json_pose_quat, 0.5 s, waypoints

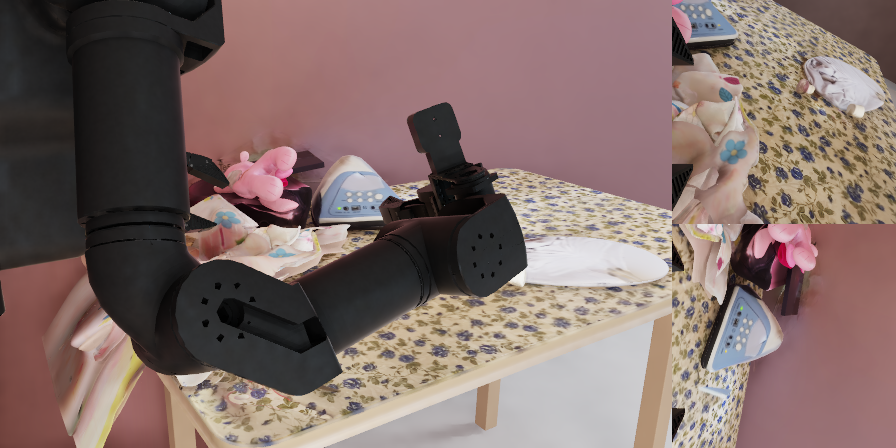R 445 -202 192, 54 82 -20, 83 -46 32, 93. L 289 99 138, 80 -33 -50, -59 -34 -73, 70. Camera -278 -807 455, 64 70 -32, 74 -68 0
{"right": {"position": [0.445, -0.202, 0.192], "rotation": [0.205, -0.610, -0.475, -0.600], "gripper": 0.093}, "left": {"position": [0.289, 0.099, 0.138], "rotation": [0.151, -0.663, 0.555, -0.478], "gripper": 0.070}}

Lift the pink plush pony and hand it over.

{"right": {"position": [0.466, -0.170, 0.206], "rotation": [0.246, -0.512, -0.544, -0.617], "gripper": 0.092}, "left": {"position": [0.376, 0.119, 0.200], "rotation": [0.162, -0.610, 0.676, -0.380], "gripper": 0.054}}
